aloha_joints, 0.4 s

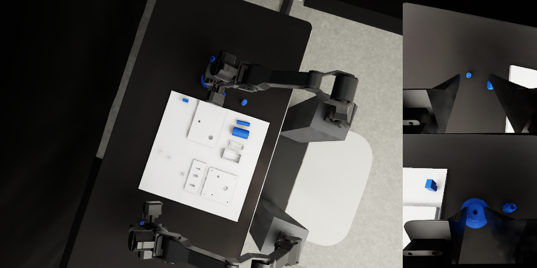R joints 6 114 71 -13 0 0, 481 -197 40, 57 6 -82, 11 -99 0, 29. L joints 13 120 88 -26 0 -3, 504 369 61, 51 12 -85, 28 -96 3, 57. Camera 414 40 1196, 2 -4 -100, -93 -38 0
[0.233, 2.096, 1.535, -0.455, -0.001, -0.058, 0.66, 0.112, 1.982, 1.243, -0.223, 0.005, 0.002, 0.34]

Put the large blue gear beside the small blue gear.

[0.233, 2.096, 1.535, -0.455, -0.001, -0.058, 0.66, 0.114, 1.994, 1.223, -0.190, 0.006, 0.003, 0.25]
